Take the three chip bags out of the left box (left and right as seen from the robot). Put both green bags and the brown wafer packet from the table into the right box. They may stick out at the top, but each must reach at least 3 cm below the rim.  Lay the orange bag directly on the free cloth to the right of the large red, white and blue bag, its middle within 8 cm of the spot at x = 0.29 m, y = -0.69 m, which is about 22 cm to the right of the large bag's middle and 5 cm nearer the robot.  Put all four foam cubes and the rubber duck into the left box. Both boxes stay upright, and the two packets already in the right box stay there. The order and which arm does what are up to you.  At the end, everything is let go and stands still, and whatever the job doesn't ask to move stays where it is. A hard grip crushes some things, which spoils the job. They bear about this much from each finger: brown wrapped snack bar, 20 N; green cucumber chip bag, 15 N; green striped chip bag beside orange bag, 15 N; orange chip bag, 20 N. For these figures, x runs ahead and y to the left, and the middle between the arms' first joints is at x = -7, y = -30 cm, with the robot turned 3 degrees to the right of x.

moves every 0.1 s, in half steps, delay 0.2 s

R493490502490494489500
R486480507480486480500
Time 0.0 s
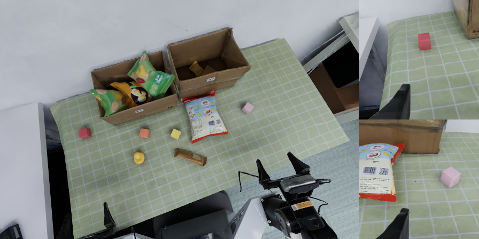C575 R580648257482538591597495522101 L429646217469536588595518526101

R478470513476480473493
R472466520474476473493
R472470528473474470492
R474474535473474470495
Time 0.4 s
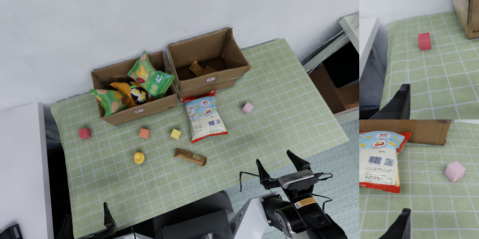C575 R578645258479549585595489529097 L429646217469536588595518526101

R480480551470476472493
R485486564468476473495
R492496578469478477492
R499504584470480482494
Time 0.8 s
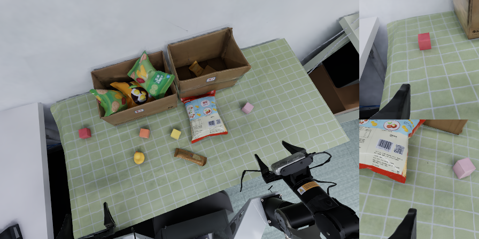C575 R574641264479566572587480544088 L429646217469536588595518526101

R502508571476484488500
R506516570479484492495
R508524572479484494495
R510530579479482494500
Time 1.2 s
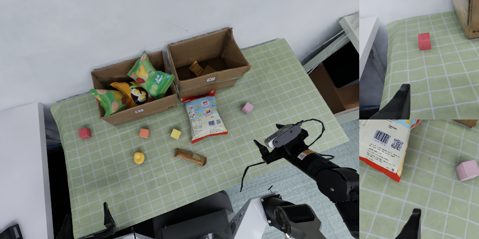C575 R573641277479579558580480557081 L429646217469536588595518526101

R515536578480482497494
R518540575482482499495
R518542573483484502500
R521548570486484505495
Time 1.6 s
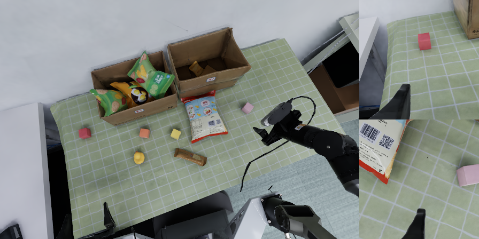C575 R575647289477586545574486566074 L429646217469536588595518526101

R524552566488486507495
R524552560490486508500
R516538541492490506500
R514532533495490505500
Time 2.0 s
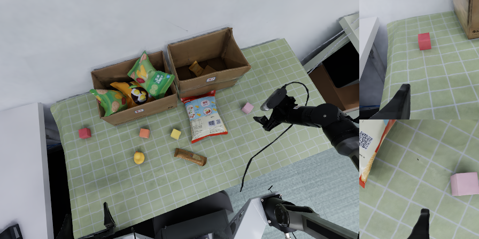C575 R579656301471589535569493573069 L429646217469536588595518526101

R512530526495492505500
R512528524495492505500
R511526520497494505500
R510520517497496505500
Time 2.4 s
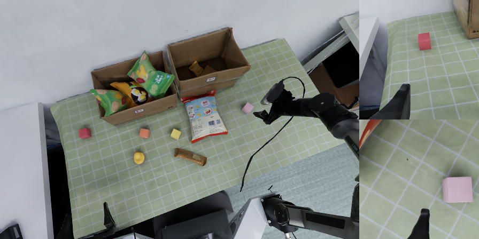C575 R582662307468589531565497576069 L429646217469536588595518526101

R509516515499496504500
R507514514499496504500
R507514512
R507514512497498503500
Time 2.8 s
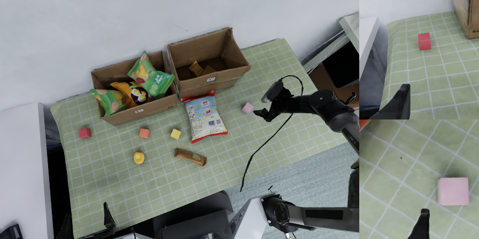C575 R583665309466589529563499577069 L429646217469536588595518526101

R506512510497498503500
R504508507
R503504503
hold
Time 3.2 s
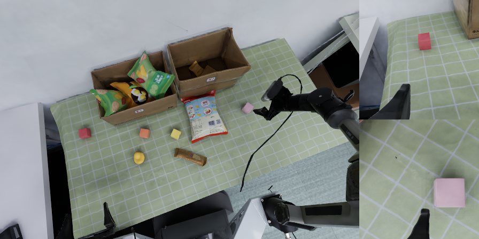C575 R584667311465589528563500578069 L429646217469536588595518526101

hold
hold
R490530506
R479556509
R472572511
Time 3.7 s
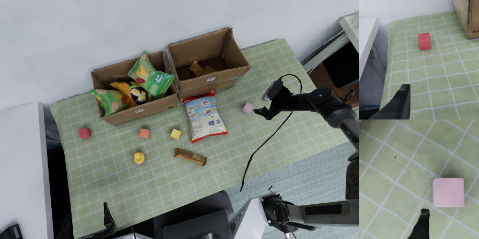C575 R584668311464589528562501578069 L429646217469536588595518526101

R472582511500502500495
R474586512500502500495
R477584510500502500490
R484558506501500498490
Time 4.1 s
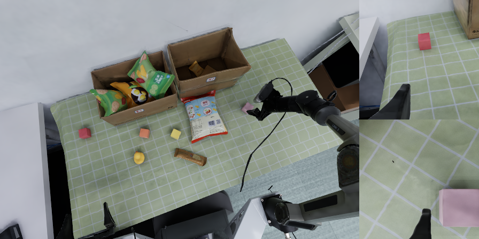C575 R580679313463589527562502578066 L429646217469536588595518526101

R492532500501500498490
R497512497501500498490
R497508495498500499490
R498508493498500499490
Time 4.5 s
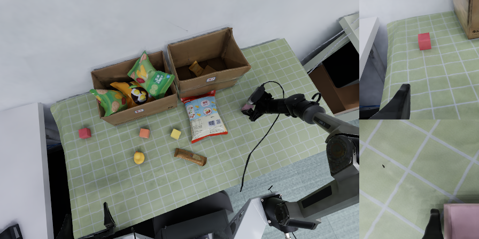C575 R578687315463589528563501578052 L429646217469536588595518526101

R498508493498500499490
R498508493498500499490
R499506496498500499490
R499472498500500500490
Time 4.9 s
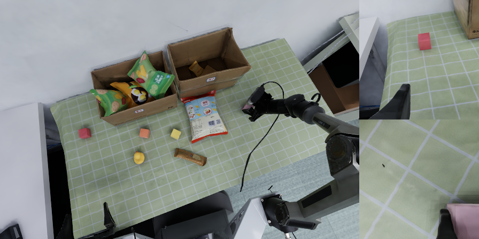C575 R578687315463589528563502577037 L429646217469536588595518526101

R500440500500500500490
R498412499500500500495
R498396501500498500495
R499422504502498501495
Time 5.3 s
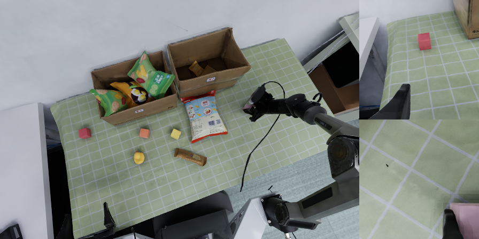C575 R578684314464589527564502577033 L429646217469536588595518526101

R499454504502500501505
R501478502
R501484504
R501484504
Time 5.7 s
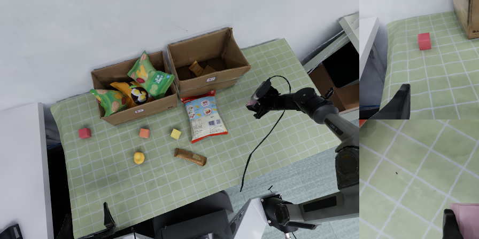C575 R578675314463589527564503577033 L429646217469536588595518526101

R501484504
R501486504
R501490504
R499494502
hold
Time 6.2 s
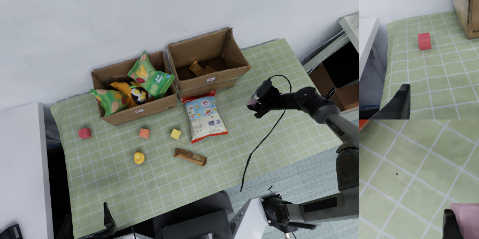C575 R578673314463589527563502577033 L429646217469536588595518526101

hold
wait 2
R475496483500490500500
R451490466500482500500
R433488449498476499500
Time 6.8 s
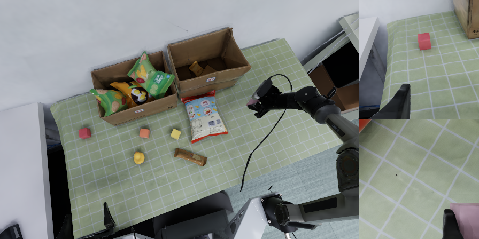C575 R578673315463589528563502578033 L429646217469536588595518526101

R446496455498480499500
R446498453498478499500
R443498450498476499500
R435496442498474499500
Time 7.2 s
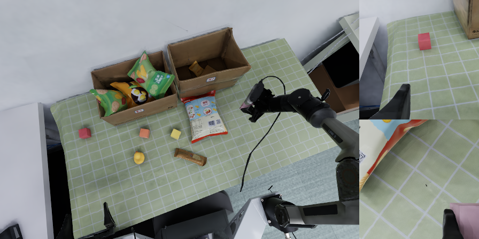C575 R568670309461589524554501584033 L429646217469536588595518526101

R446498453498480499500
R447500451498480499500
R441500447498478499500
R435500442498474499500
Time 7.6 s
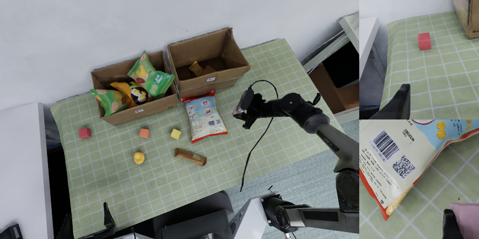C575 R559668302458589520544501590033 L429646217469536588595518526101

R450502454498478499500
R450506454498478499500
R443508450499478498500
R435508442499474498500
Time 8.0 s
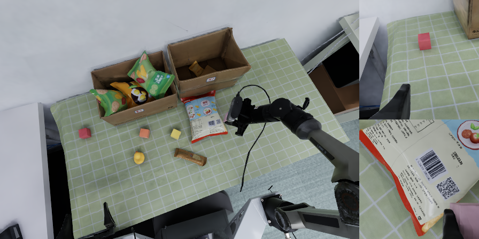C575 R549666295456588514532501595033 L429646217469536588595518526101

R450508454499480498500
R451510458498482499500
R448512455498482499500
R437512448499478498500
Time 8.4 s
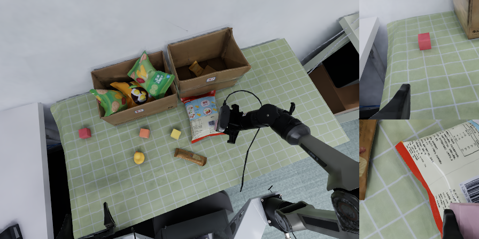C575 R539666287454589508519501598033 L429646217469536588595518526101

R452512456498484499500
R451514458498484499500
R447516457501482498500
R437518450499478498500
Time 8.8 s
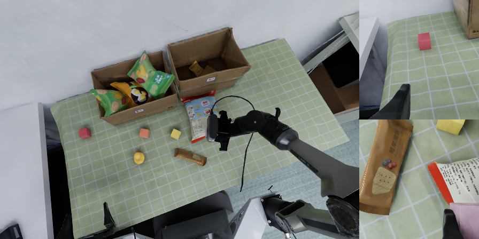C575 R529666280454589502506502600033 L429646217469536588595518526101

R450518460498484499500
R449520464498484499500
R444518462501482498500
R431518457500480500500
